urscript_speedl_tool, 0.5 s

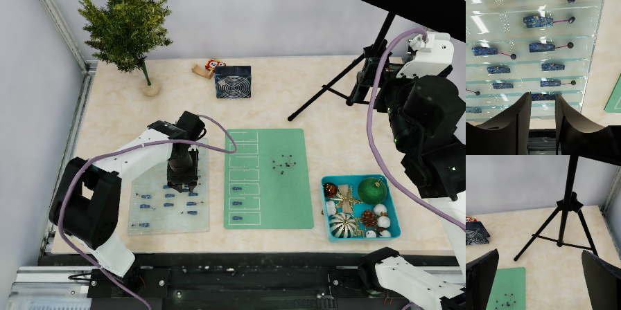R 282 535 469, 7 11 99, 100 4 -8, 86. L -152 900 403, 1 99 12, 100 -1 0, 27. Camera 959, -2 87 49, 100 2 0

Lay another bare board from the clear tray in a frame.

speedl(in_tool([0.000, 0.000, 0.000, 0.00, 0.00, 0.00]), a=5) # right
rq_move(0) # right
speedl(in_tool([0.049, 0.111, 0.011, 0.00, -0.01, 0.01]), a=5) # left
rq_move(195) # left
